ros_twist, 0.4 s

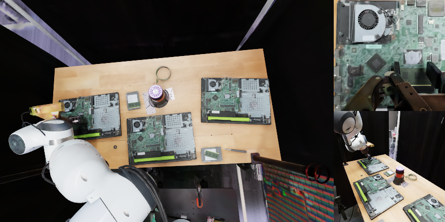R 462 606 50, 36 9 -93, 25 -97 0, 45. Camera 424 58 861, 16 10 -98, 13 -99 -8

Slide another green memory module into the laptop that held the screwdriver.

twist: {linear: {x: 0.000, y: -0.002, z: 0.000}, angular: {x: 0.00, y: 0.00, z: 0.00}}
gripper: {position: 0.045}
